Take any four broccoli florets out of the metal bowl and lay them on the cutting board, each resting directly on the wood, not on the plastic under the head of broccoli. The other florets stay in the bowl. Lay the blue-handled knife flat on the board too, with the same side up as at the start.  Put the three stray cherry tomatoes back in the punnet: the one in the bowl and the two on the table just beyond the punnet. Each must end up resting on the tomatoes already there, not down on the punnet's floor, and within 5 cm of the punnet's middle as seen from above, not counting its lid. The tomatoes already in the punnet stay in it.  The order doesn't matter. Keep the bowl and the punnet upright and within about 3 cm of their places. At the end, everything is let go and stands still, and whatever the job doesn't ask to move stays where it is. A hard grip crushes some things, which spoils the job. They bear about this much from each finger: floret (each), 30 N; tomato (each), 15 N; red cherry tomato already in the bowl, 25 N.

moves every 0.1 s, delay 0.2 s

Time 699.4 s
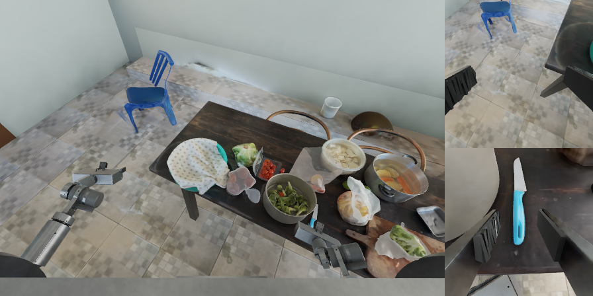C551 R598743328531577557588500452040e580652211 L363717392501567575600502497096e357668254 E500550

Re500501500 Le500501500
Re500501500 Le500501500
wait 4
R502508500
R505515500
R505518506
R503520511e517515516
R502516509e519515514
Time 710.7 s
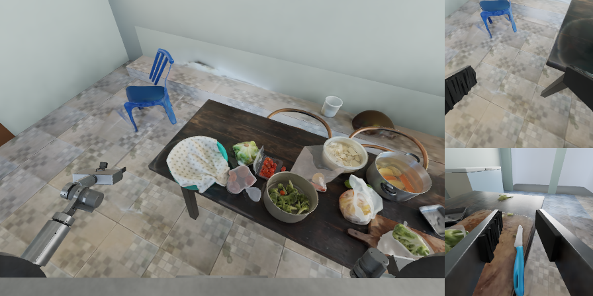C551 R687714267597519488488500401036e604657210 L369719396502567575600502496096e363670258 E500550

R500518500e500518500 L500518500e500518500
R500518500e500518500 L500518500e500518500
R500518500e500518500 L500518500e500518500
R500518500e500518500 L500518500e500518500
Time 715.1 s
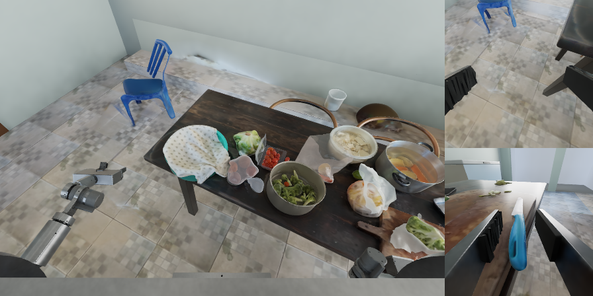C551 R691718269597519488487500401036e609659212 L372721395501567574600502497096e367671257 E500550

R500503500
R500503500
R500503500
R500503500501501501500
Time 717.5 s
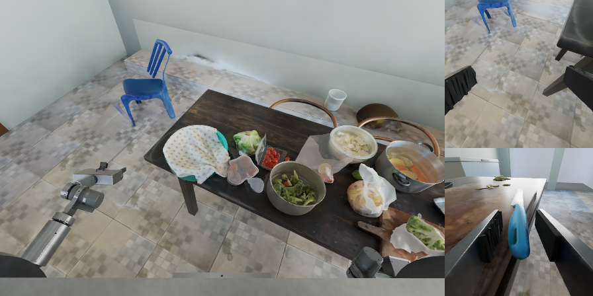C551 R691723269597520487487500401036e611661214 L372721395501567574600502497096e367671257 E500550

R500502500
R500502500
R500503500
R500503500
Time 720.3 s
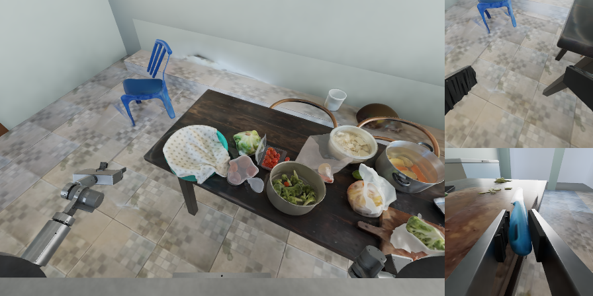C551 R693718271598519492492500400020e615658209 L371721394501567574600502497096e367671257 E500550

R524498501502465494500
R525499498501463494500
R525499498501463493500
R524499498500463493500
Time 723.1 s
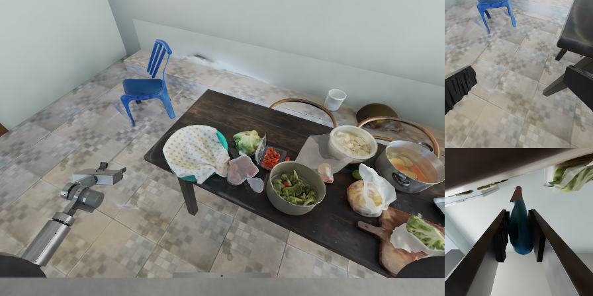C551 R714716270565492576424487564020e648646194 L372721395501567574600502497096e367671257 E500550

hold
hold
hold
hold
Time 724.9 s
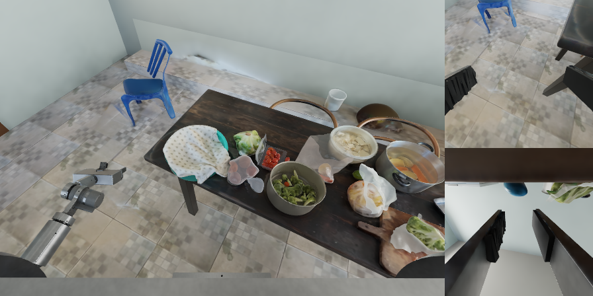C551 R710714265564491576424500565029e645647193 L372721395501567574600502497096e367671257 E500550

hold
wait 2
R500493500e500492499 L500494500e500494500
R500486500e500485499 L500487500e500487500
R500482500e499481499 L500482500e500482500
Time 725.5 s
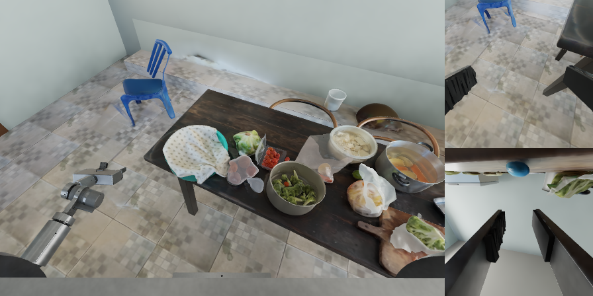C551 R710713264565491576424500565029e644643190 L372720395501567574600502497096e367670257 E500550

R500482500e499481499 L500482500e500482500
R500482500e500481500 L500482500e500482500
R500482500e500481500 L500482500e500481500
R500482500e500481500 L500482500e500482500
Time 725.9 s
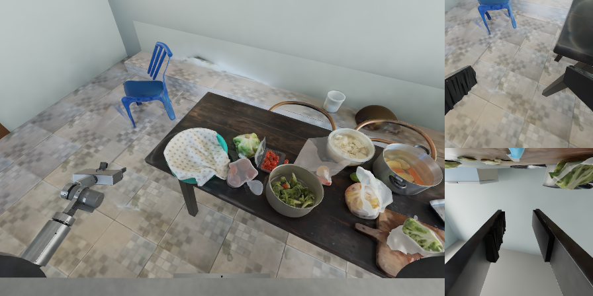C551 R705709263565491576424500565029e639640189 L367716395501567574600502497096e362667257 E500550

R500482500e500481499 L500482500e500482500
R500483500e500481499 L500482500e500482500
R500483500e500481500 L500482500e500482500
R500482500e500481499 L500482500e500481500
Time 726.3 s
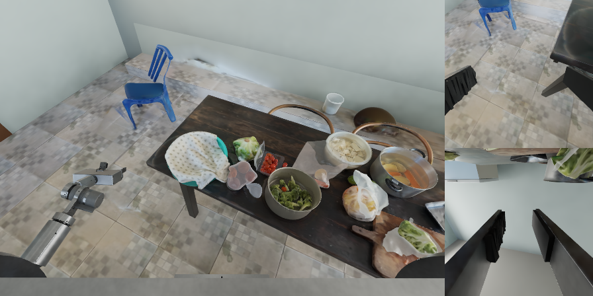C551 R705709265565491576424500565029e639640191 L367716395501567574600502497096e362667257 E500550

R500482500e499481499 L500482500e500481500
R500482500e499481499 L500482500e500482500
R500482500e500481499 L500482500e500482500
R500482500e500481499 L500482500e500481500
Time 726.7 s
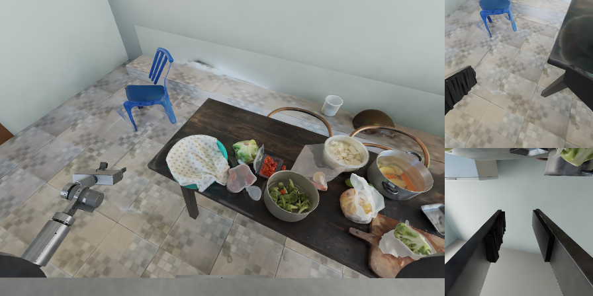C550 R706708265565491576424500565029e640639191 L368715396501567574600502497096e364666258 E500550

R500484500e500483499 L500484500e500483500
R500491500e500490499 L500491500e500490500
R500497500e500496499 L500497500e500496500
Re500498499 Le500499500
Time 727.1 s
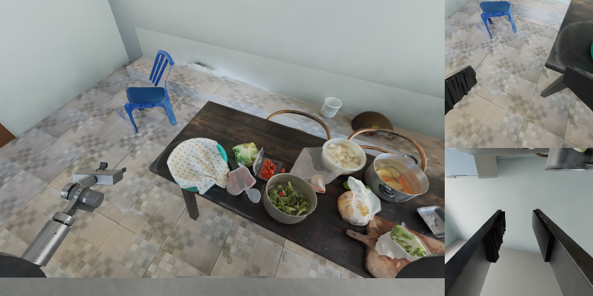C551 R700710260565491575424500565029e634641186 L363717392501567574600502497096e357668254 E500550

Re500498499 Le500499500
Re499498499 Le500499500
hold
hold
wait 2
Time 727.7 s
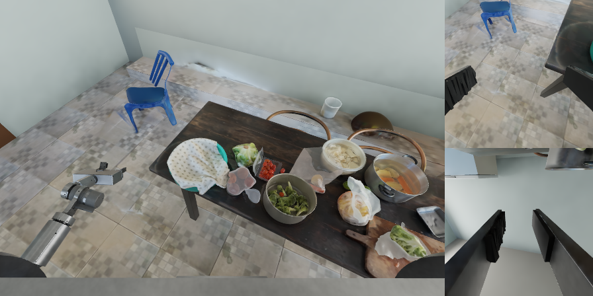C551 R700710260565491576424500565029e632640185 L363717392501567574600501497096e357668254 E500550

R491500509501503506500
R481501519501506511500
R469501530503510517500
R460502540504514522500
R456501544504515523500
R456501545505515524500
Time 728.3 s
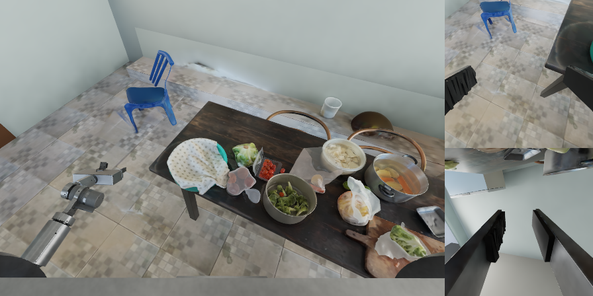C551 R688712273576507565437480575029e618640184 L363717392501567574600501497096e357668254 E500550

R456502545505515524500e440509522
R455502545505515524500e446510530
R454502547505515525500
R455502547505515525500
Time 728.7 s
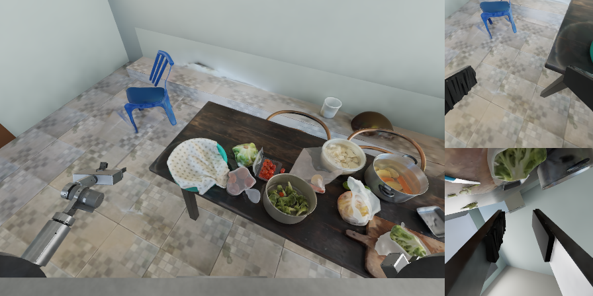C551 R668714293581533548467457584029e593643192 L363717392501567574600501497096e357668254 E500550

R454503547505515525500e476517544
R454503548505515524500e492522545
R454502552505514524500
R454501551505514524500
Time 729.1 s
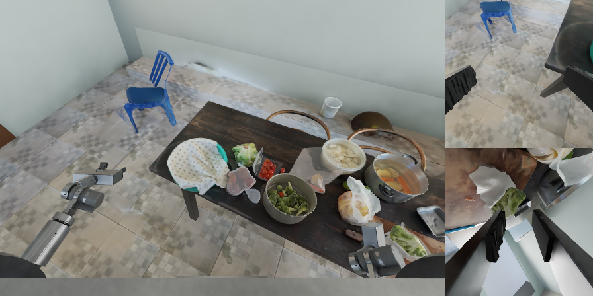C551 R649716312573560533506447584029e577649212 L363717392501567574600501497096e357668254 E500550

R454501550505514524500e494516559
R454502549504514524500e504516559
R457501551505514523500
R455501551505515524500
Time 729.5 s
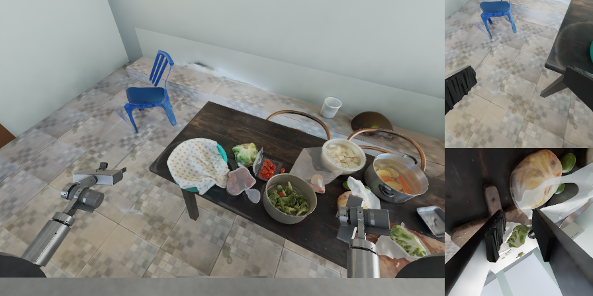C551 R628718333552582523543451576029e572655236 L363717392501567574600501497096e357668254 E500550

R454501550505515525500e502502557
R454501550505515525500e510503551
R458501549504514523500
R456501549504515524500
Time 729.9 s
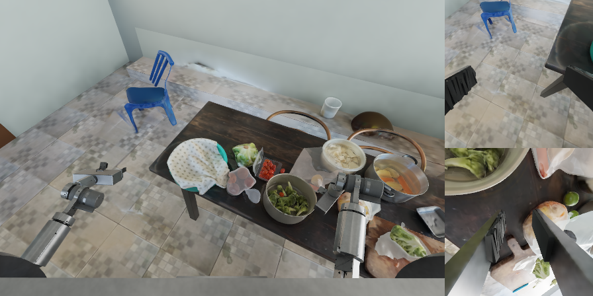C551 R608720354523595520574469559029e571656260 L363717392501567574600501497096e357668254 E500550

R457506547504515524500e506494539
R460510544504515524500e512497532
R475522532502508514500
R485532522501502504500
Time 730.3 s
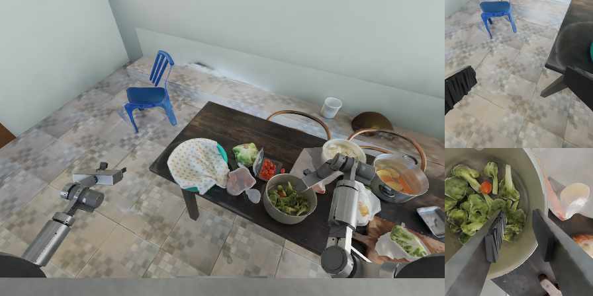C551 R589723374492597525592498539029e572654277 L363717392501567574600501497096e357668254 E500550

R492529513
R496523507
R499512503e510503503
Re507503500
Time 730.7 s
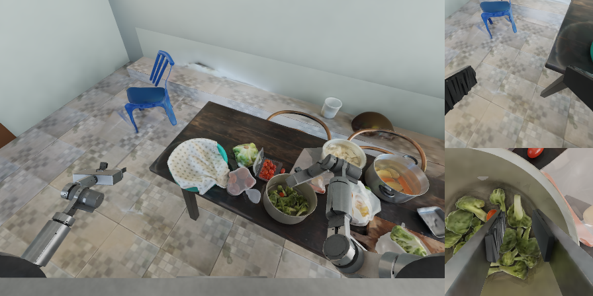C551 R584735381489596526593500538029e576654282 L363717392501567574600501497096e357668254 E500550

hold
hold
hold
R499508502
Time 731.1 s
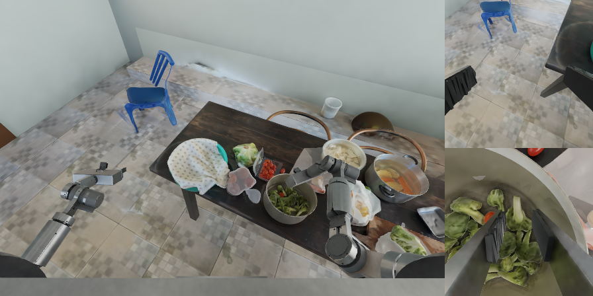C551 R584736381489596526593501537029e578654283 L363717392501567574600501497096e357668254 E500550

R498517504
R498520504
R499519504
R499515503
R499511503
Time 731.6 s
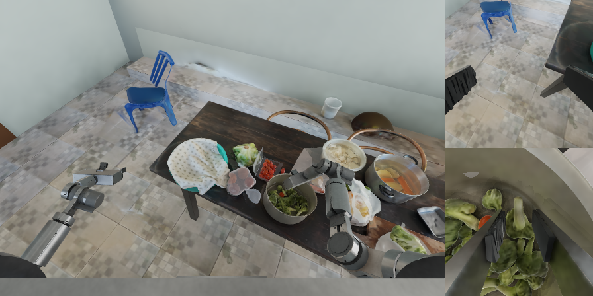C551 R583744383489596526593501538029e580655285 L363717392501567574600501497096e357668254 E500550

R500505502499500499495
R500501500499500499495
R500499500500500500492
R500499500500500500492
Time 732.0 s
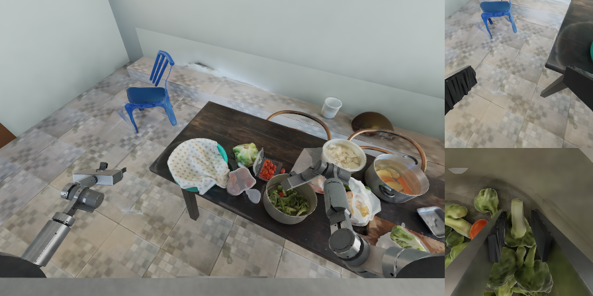C551 R583747384490596525593500537025e581654286 L363717392501567574600501497096e357668254 E500550

R500500500500500500492
R500500500500500500492
R500499500500500500494
hold
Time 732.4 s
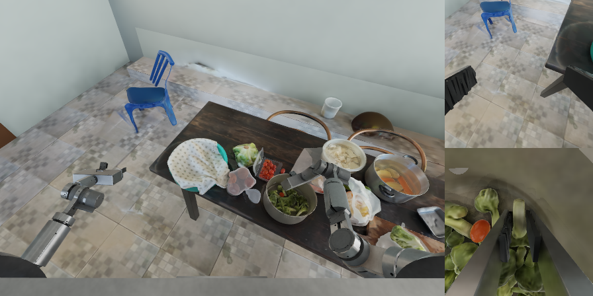C551 R583747384490596525593500537013e581654286 L363717392501567574600501497096e357668254 E500550

hold
hold
hold
R500487500500500500495
R501475499500500500495
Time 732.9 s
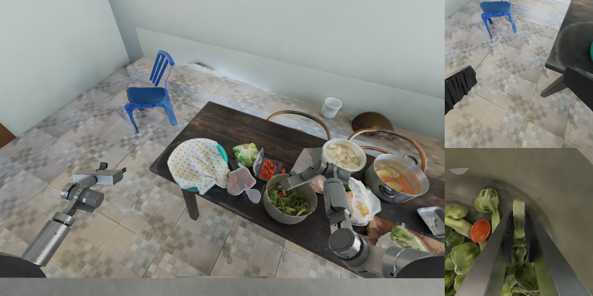C551 R583747384490596525593500537010e580654286 L363717392501567574600501497096e357668254 E500550

R499467497501500500495
R498462495501500500495
R499451487500500500495
R500442481500500500507
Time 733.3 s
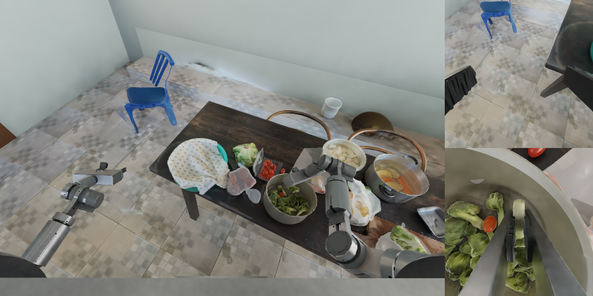C551 R583733382490596525593500537008e577654283 L363717392501567574600501497096e357668254 E500550

R515459467e505511473
R531477455e520520463
R542492450
R543500449
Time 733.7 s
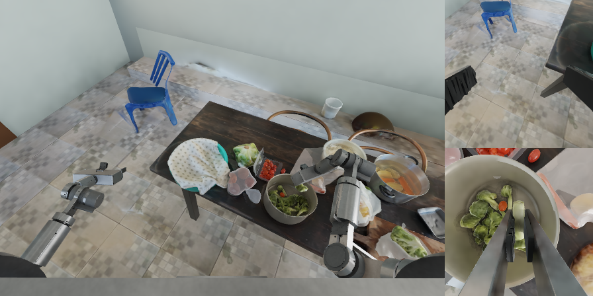C551 R587716371489596525593501537009e575656275 L363717392501567574600501497096e357668254 E500550

R544502448
R544502448e532514457
R545503449e537512455
R547503449
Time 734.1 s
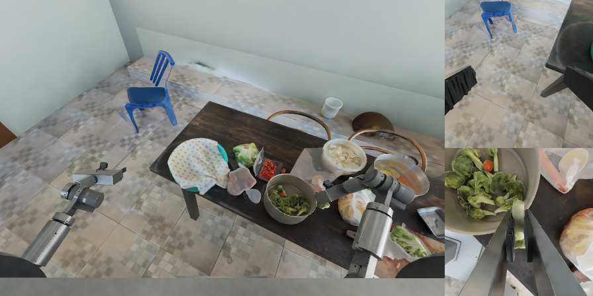C551 R607715346489596526593501537009e586662255 L363717392501567574600501497096e357668254 E500550

R548503450
R549504452
R551504454e541499458
R552504455e545496457
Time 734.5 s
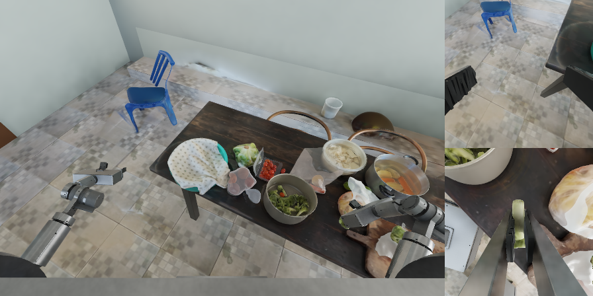C551 R628717325489596526593501537009e600665237 L363717392501567574600501497096e357668254 E500550

R555505457
R555506459
R556506461
R557506462e541485469
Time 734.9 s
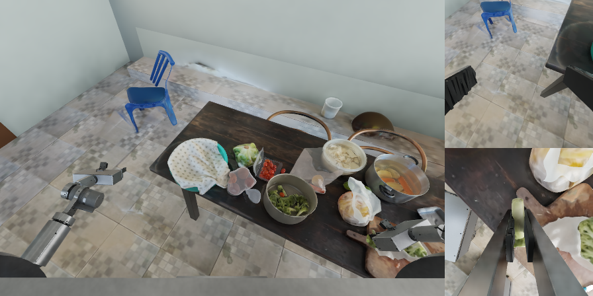C551 R650719307489596526593500537009e617662221 L363717392501567574600501497096e357668254 E500550

R557506463e542483469
R557506462
R557506463
R557506463
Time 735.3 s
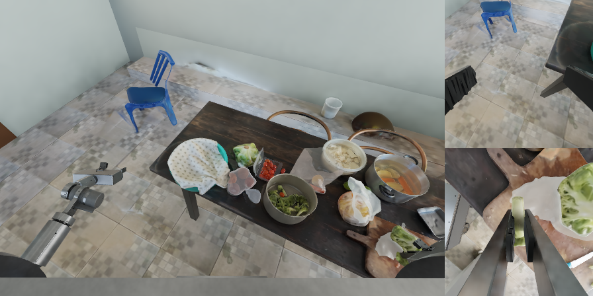C551 R674722291489596526593500537009e632657210 L363717392501567574600501497096e357668254 E500550

R557506464
R556505464
R556506464e534482491
R556508465e535482494
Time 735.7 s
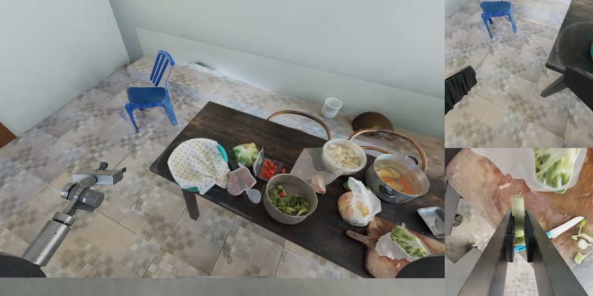C551 R698725276489596525593500537009e644651206 L363717392501567574600501497096e357668254 E500550

R545517471
R535525479
R523526488
R514525494
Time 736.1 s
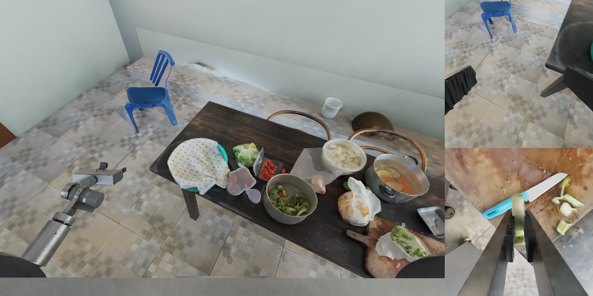C551 R718733263490596525593500537009e655647206 L363717392501567574600501497096e357668254 E500550

R506519497
R501513500
R500507500
hold
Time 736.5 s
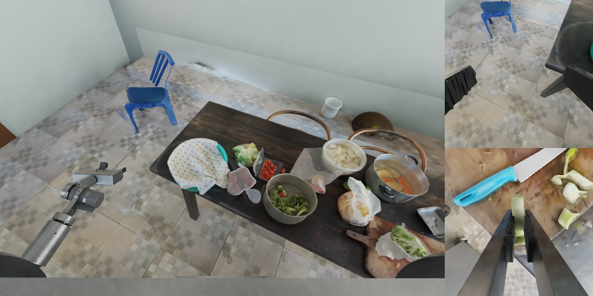C551 R722741261490596525593500537009e659647209 L363717392501567574600501497096e357668254 E500550

hold
hold
R500499500500499500522
R500499500500499500522
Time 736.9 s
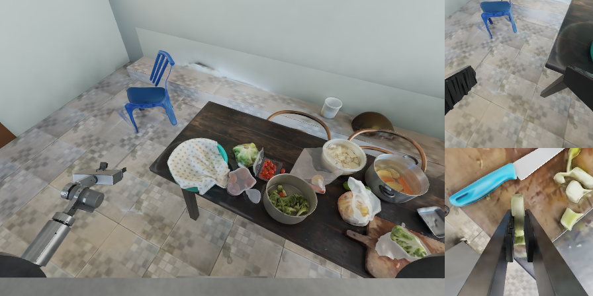C551 R722742261490596525593500537009e659647210 L363717392501567574600501497096e357668254 E500550

R501486498500500500506
R501474496
R488469505499504500519
R475468515498507500519
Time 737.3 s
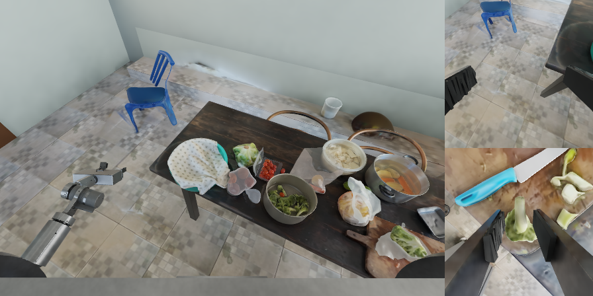C551 R722738261489596525593500537031e658647208 L363717392501567574600501497096e357668254 E500550

R461476526498510501505
R452484535497512501500
R449488538497512500500
R449490539498512500500
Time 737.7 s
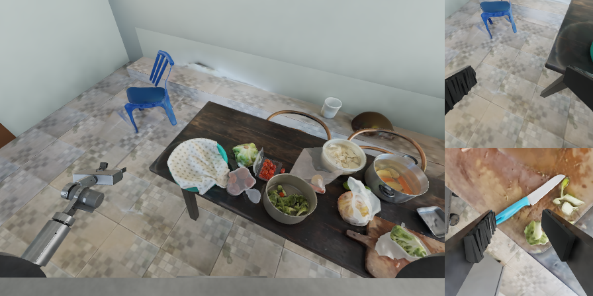C551 R707725271492597523598502522050e648649206 L363717392501567574600501497096e357668254 E500550

R448493539498512501500
R448495540497512501500e477515519
R449497540497512501500e478514522
R449498540498511501500
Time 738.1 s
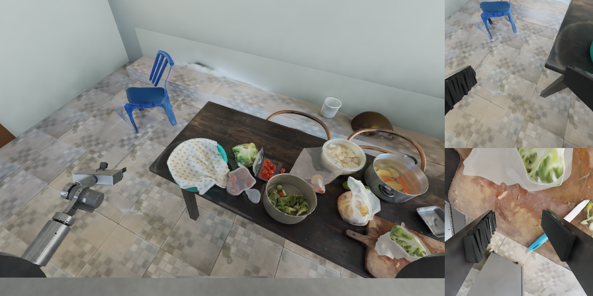C551 R684722288496598520600503502050e635657213 L363717392501567574600501497096e357668254 E500550

R448498541498511501500
R447498541498512501500
R447498541498512501500
R447499540497512501500e474509535
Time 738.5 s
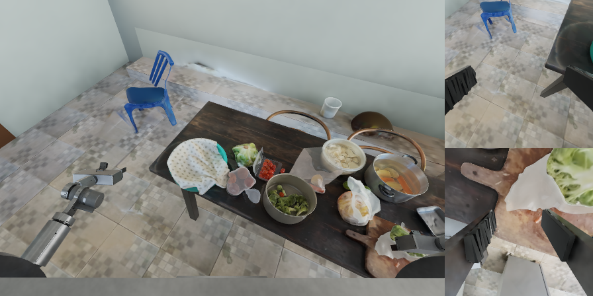C551 R663722305499599516599504484050e624663226 L363717392501567574600501497096e357668254 E500550

R448498541498512501500e475506535
R449498540498512501500
R447498540497512501500
R446498541497512501500
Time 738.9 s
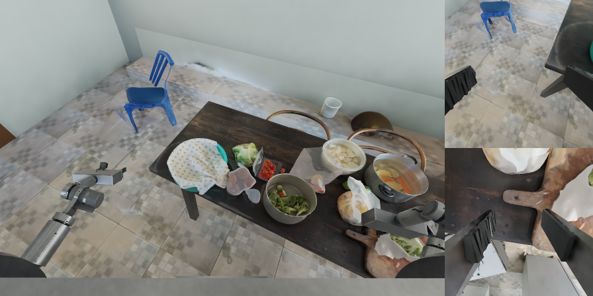C551 R641722322500599512593504464050e610666242 L363717392501567574600501497096e357668254 E500550

R446498541498512502500
R447497541498512502500e469492538
R447497540498512501500e470489538
R448498540497511501500
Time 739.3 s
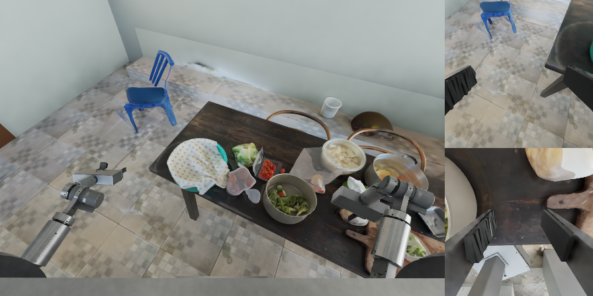C551 R618722339500600507585503447050e593664260 L363717392501567574600501497096e357668254 E500550

R446498540497511501500
R447497540498512501500
R451504536498512501500
R456511533497512501500
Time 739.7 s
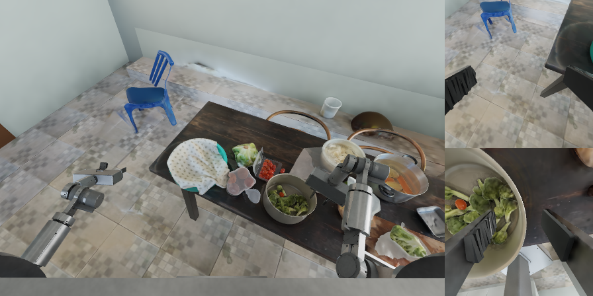C551 R596722356501600502573501432050e581658275 L363717392501567574600501497096e357668254 E500550

R472524521498506501500
R486535510
R496532502
R500524500e511504501
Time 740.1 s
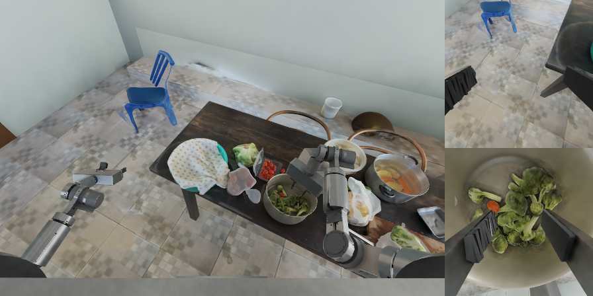C551 R583732366500600500566500425050e577653285 L363717392501567574600501497096e357668254 E500550

R500512499e509503500
R501502499
hold
hold
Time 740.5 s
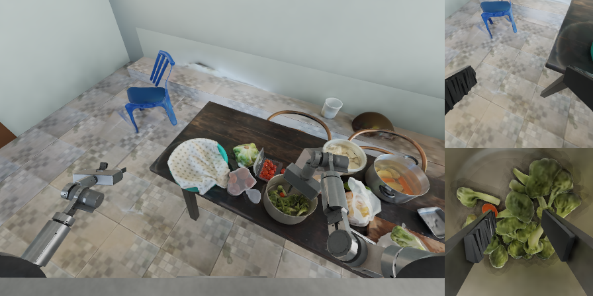C551 R583738366500600500566500425050e580654286 L363717392501567574600501497096e357668254 E500550

R501510499
R502519499
R502521498
R502520499
R501516499
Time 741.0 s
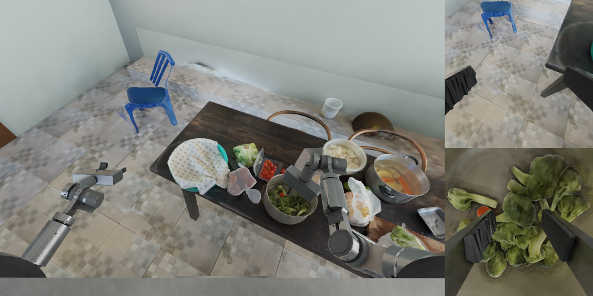C551 R583745366500600500566500425050e581655286 L363717392501567574600501497096e357668254 E500550

R501512499
R501506500500501500495
R500501500500501500495
R500499499500500500492
